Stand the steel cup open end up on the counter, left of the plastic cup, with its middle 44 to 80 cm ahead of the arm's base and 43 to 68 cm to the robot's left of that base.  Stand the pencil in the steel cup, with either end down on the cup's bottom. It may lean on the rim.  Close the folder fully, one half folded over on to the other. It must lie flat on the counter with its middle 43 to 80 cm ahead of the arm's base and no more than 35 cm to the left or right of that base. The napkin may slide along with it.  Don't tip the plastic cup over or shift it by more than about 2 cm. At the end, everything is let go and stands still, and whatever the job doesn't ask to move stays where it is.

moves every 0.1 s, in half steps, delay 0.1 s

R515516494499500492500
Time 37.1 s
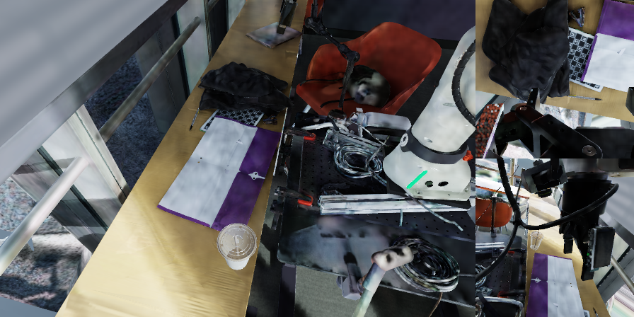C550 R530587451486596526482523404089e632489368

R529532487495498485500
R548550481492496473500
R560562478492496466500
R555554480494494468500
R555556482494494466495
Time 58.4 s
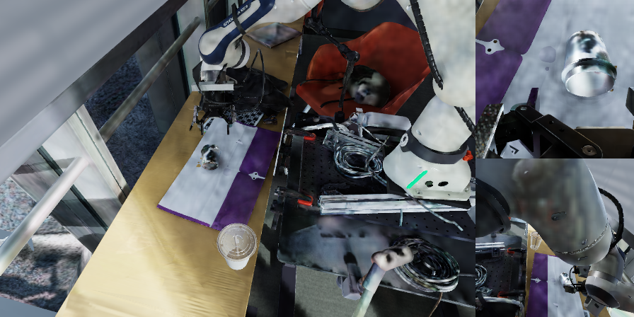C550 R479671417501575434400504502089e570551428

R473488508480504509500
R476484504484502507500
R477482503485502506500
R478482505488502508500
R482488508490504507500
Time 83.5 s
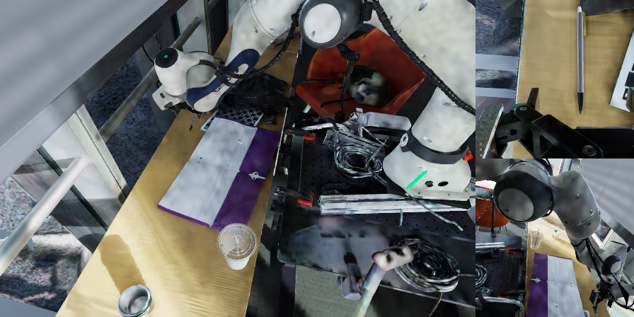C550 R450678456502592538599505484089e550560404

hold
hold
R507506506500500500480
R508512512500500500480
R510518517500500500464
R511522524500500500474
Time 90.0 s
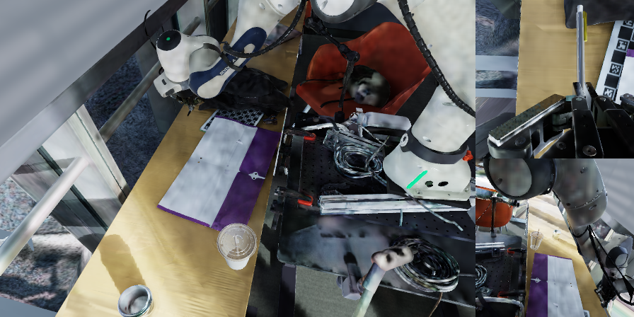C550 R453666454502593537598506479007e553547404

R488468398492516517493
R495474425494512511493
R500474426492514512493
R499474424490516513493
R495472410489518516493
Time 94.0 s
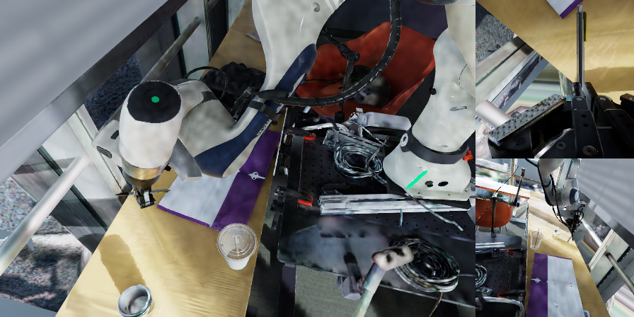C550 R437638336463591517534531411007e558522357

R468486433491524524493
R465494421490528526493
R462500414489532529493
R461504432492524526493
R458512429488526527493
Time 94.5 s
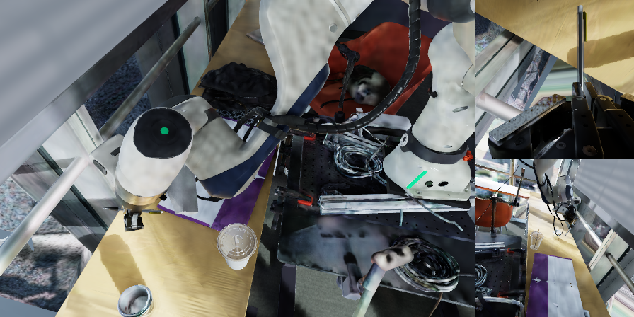C550 R436636324455587519515528405007e559523349

R455516428487530530493
R451520425485536535493
R453522418486538537493
R452524412484538538493
R452522416485534535493
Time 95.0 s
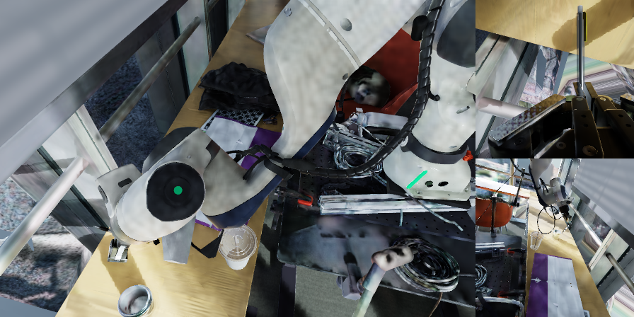C550 R433639311445581523488519403007e559529337

R456516436491524528493
R458512449493522525493
R460508459495520524493
R463504462496520521493
R468504462497516519493
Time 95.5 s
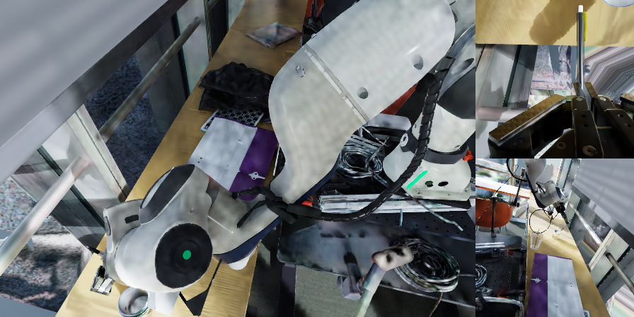C550 R429643300439574526469507405007e559538327

R473502468500512515493
R474502472499510513493
R476502476501508513493
R477502477501508513493
R480504474501508513493
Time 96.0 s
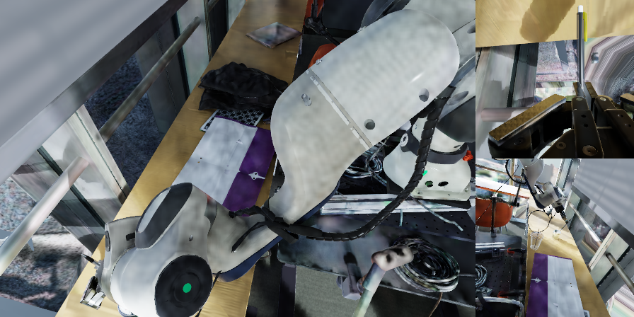C550 R427644296436571529460502408007e560543324

R482504473500508511493
R483504477501506508493
R484502483501504506493
R485500487
R487498490
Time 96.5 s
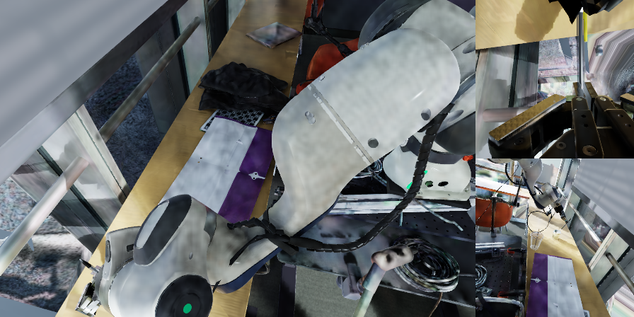C550 R426644294434569531457499410007e560546322

R489498490
R491500491
R493502490
R497504493
R498502495
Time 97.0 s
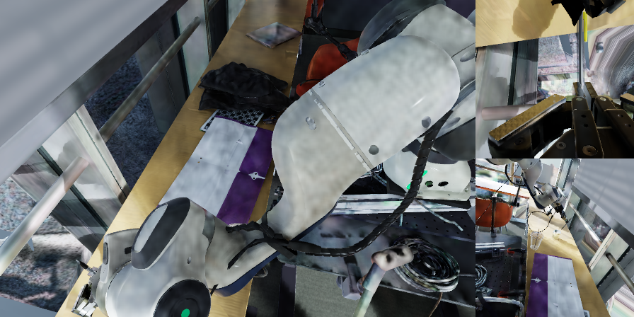C550 R425644293433567532456499410007e560547321

hold
hold
R500498504
R502498504
hold
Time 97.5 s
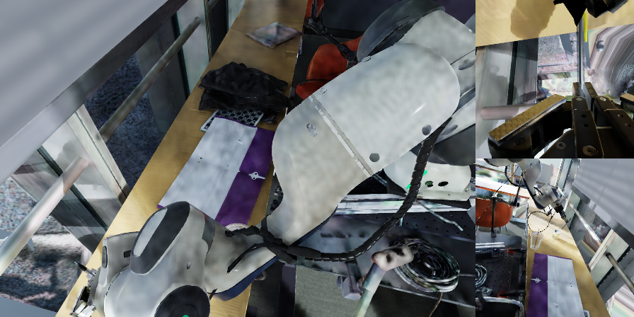C550 R424644292433567532456499410007e560549320

hold
hold
R512522497
R521542493
R530568489
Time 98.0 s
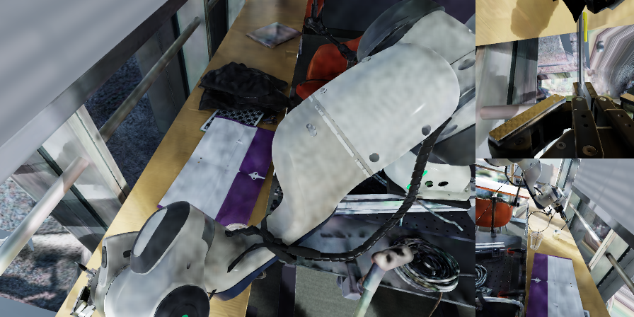C550 R424645292433567532456500410007e560549320

R535584485
R534590483
R530588484
R518568487498498505493
R510550487496498506493
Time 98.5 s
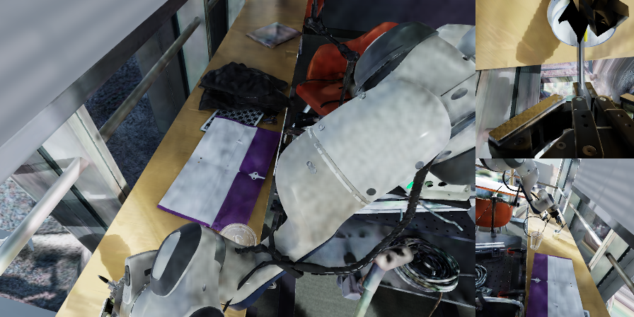C550 R432661290436569534456503410007e560555317

R501532488496498506493
R499524487496498506493
R495514489497498508493
R493508490497498508493
R493504490496498506493
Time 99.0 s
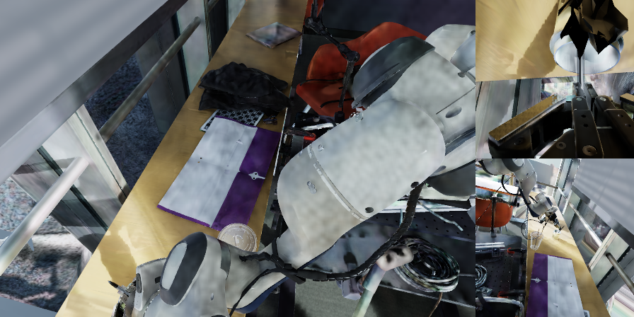C550 R433666290436568534456503410007e561558316

R493502490496498506493
R492502492496498506493
R492502492496498506493
R493502494496498506525
R496502495497498503525
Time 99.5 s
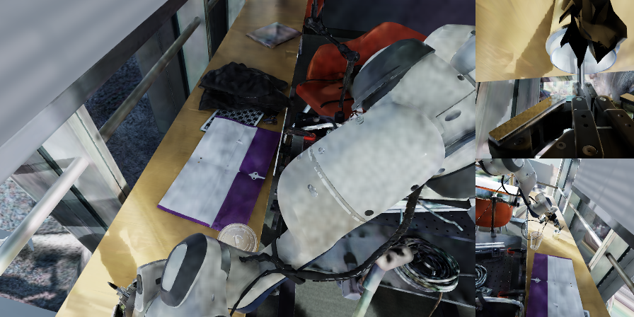C550 R433666289434568533456501410008e561559316

R498500496499498503523
R499500498501500502514
hold
hold
hold
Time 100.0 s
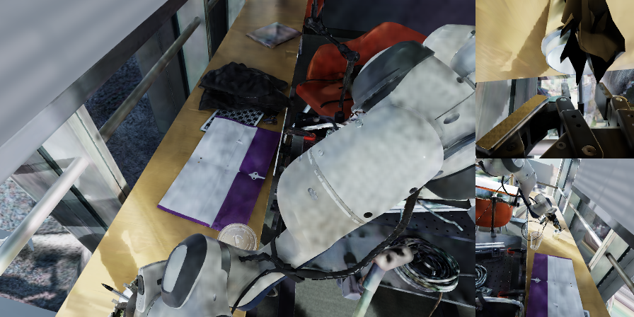C550 R432667289433567532456499410032e561560315

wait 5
R512484497
R523468492
R534442492498500496508
R545420498497502493508
R549392517495502483525
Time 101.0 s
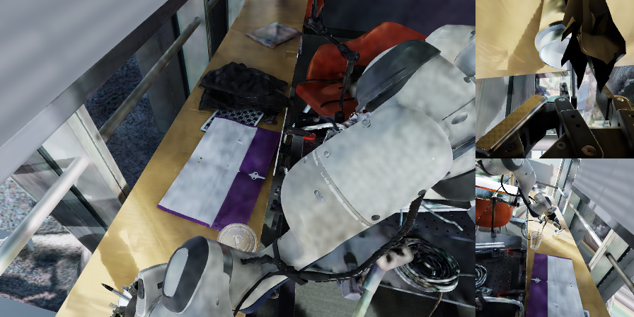C550 R433663286432566531457499410037e562557315

R553376536491502475519
R556372547490500467535
R561376549487500462525
R564396541486500464527
R564414531488498468517
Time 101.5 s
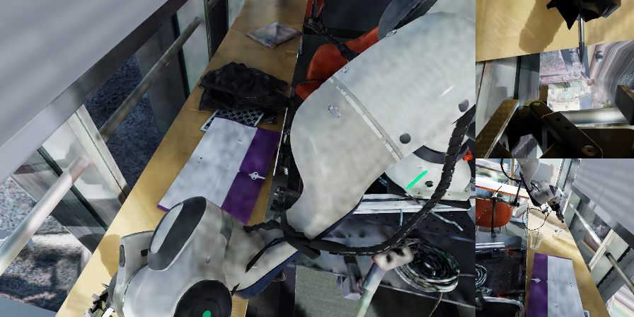C550 R434639292439574529455498410080e564538321

R560450517491498475508
R553478507494498481500
R547498501495498485500
R540506497496498486500
R534504498497498488500
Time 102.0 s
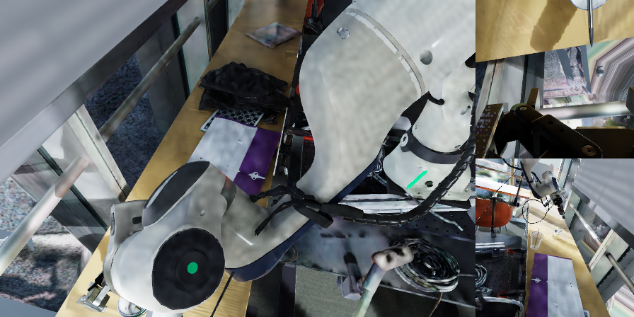C550 R438633294444578527455499411089e566528327

R526496499498498490500
R516490502498498495500
R508490503
R502496504
hold
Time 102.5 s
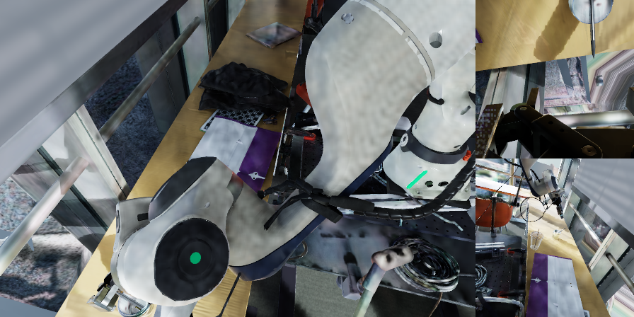C550 R442633294447581525456500410089e567526328

R497506499
R497506497
R494504496
R494502496
R494502496
R494502496
R494502496
R494502496
R491506509502500499500e494506501
R488514547505504496500e487508510
R483530604510510487500e476510524
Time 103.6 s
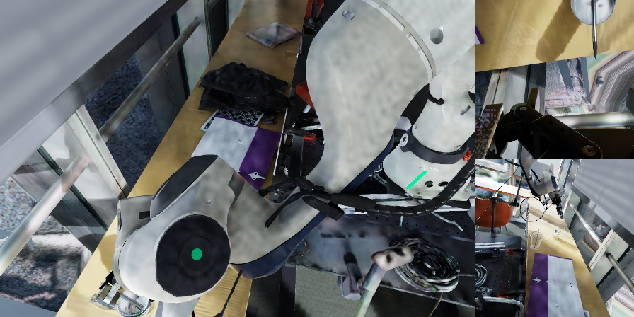C550 R442633295448581526456500410089e566525329

R482546672516516477500e464512542
R493560735522520466500e455512562
R514572783522524455500e450512579
R521554705515518465500e464508562
R545558721512518458500e464508573
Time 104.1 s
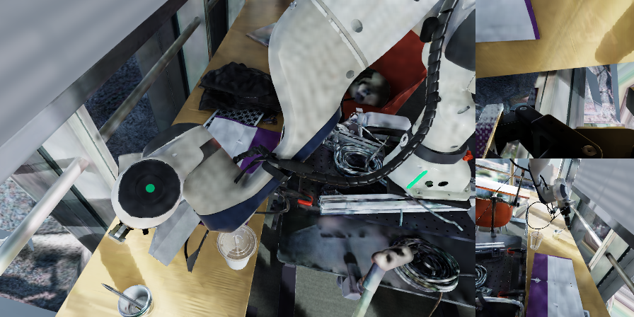C550 R440642332465585539447517417089e560527338

R581564742509522446500e465508583
R572550682505518456500e476504563
R595556714500520450500e474508584
R634562734493522440500e475508601
R615548674494516452500e483506580
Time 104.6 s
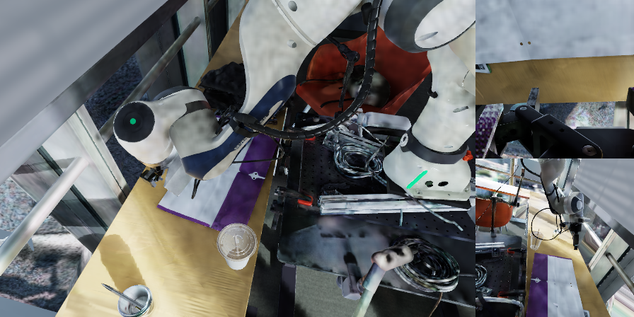C550 R452654376497589545444536425089e554529353

R638550688484518448500e486508596
R672552686474522442500e491508609
R713554690463526436500e497510626
R658536633469520455500e502508598
R665532615462520460500e508508602
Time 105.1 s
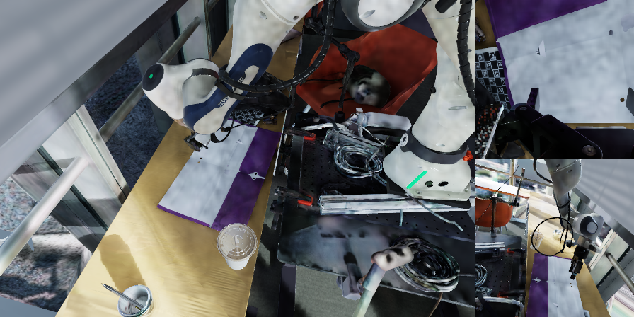C550 R482665415535588531448546428089e551532373

R674524587455520459500e515508598
R690522573446520458500e522508604
R687518566443522466500e528510608
R667512551445522474500e531508600
R637504529451518483500e532506582
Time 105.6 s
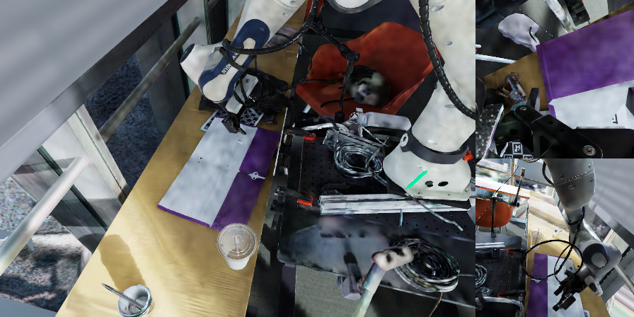C550 R516671435558581498448535422089e554534392

R603498509459514487500e527504560
R566494495472508491500e518502536
R534492487484504494500e509500516
R513490485493502494500
R506490484
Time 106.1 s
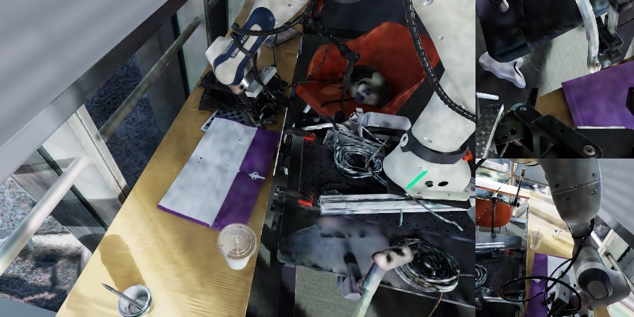C550 R532672439561576477443521420089e558535404

R506490489
R508490494
R509490496
R505492498
R504492500
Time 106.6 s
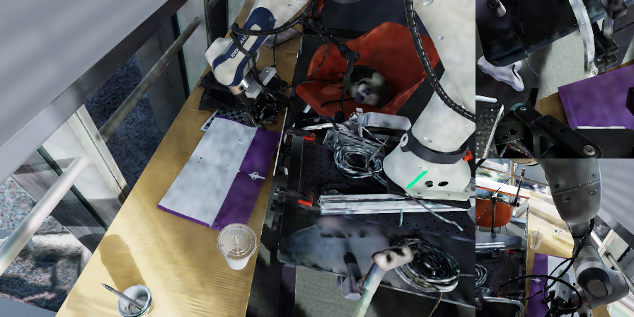C550 R533672437562575476444521420089e558535404

R501494502
R499496503
R499496503
R499496503
R499496503
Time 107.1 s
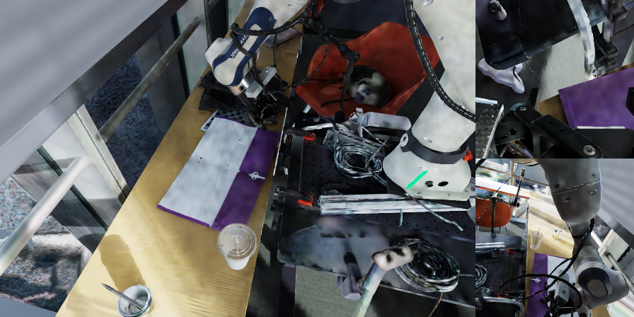C550 R533671437563574475444521420089e558535404

R499496503
hold
hold
hold
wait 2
R511514500500500500476
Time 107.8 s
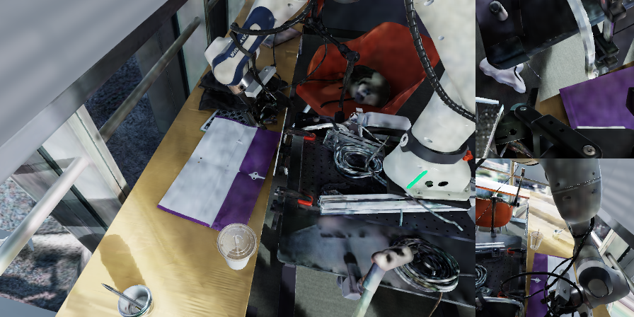C550 R533671438563574476444522420089e558535403

R522528499500500500476
R532542499501500502460
R538554501501500502466
R540562502502500504460
R538564503502500504462
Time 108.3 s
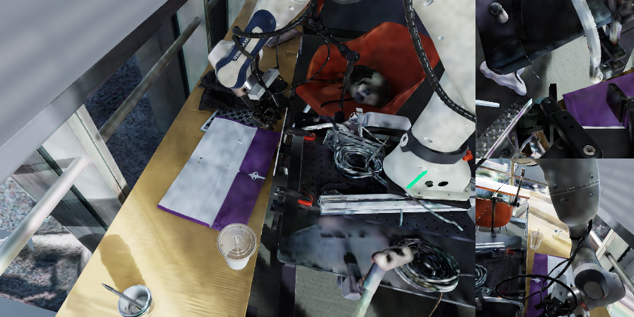C550 R537674437563574476443522421050e558535404

R538564501502500504460
R535562500502500504466
R534558498502500504475
R531554495500498504485
R526548495500498504495
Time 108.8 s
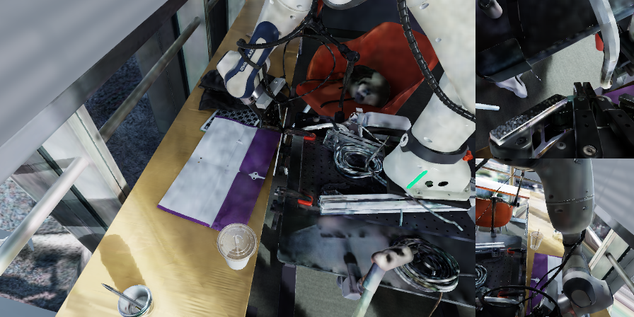C550 R544683437563573475443523421000e557538405

R523542497
R514532498
R509524500
R505520502
R503518503
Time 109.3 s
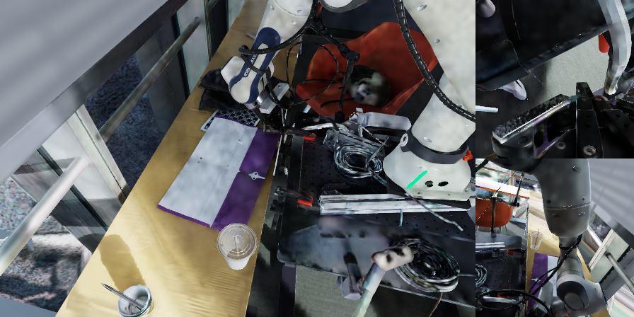C550 R546686436563574475443523421000e557539405

R498516505
R492512506
R481508511506504504500
R471506517511512506500
R460504524519520509500
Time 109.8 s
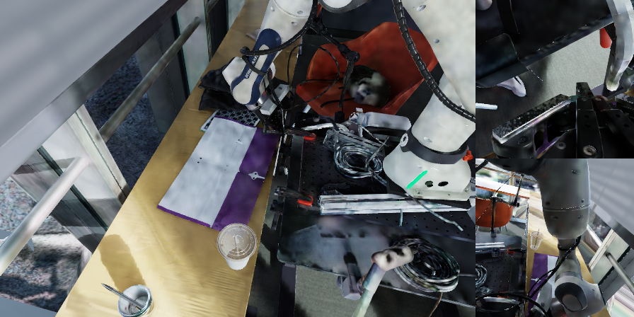C550 R546688437561575476441523422000e557539406

R456502528525526511500
R452500530528532514500
R449496529531536515500
R449492529531538515500
R449492527532538514500
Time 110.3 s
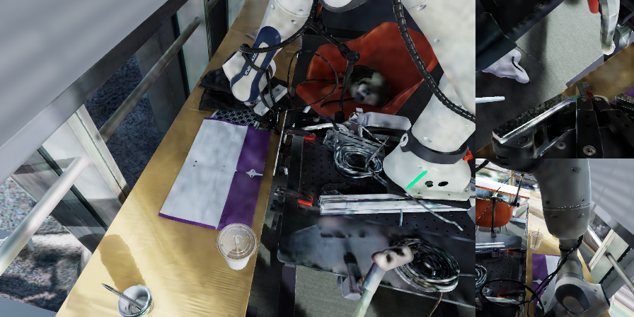C550 R539689443552583480428530437000e557539406

R451492524531536515500
R454492520530534513500
R459492516527532512500
R464492514525530511500
R476492506517520508500
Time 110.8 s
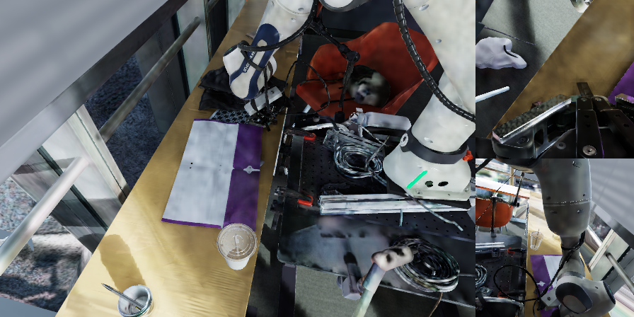C550 R530690449541590487415533460000e557538404

R487492499511512504500
R493466494503508503500
R493442494502506504500
R468428492497500512519
R445422489491496519519
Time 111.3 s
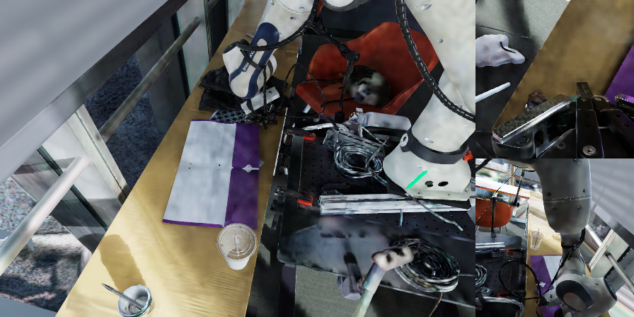C550 R526686452537593490411532467003e558535403

R436432485488494523516
R426442482484490527527
R420450483483488530521
R418458488482488532518
R410458494482488534529
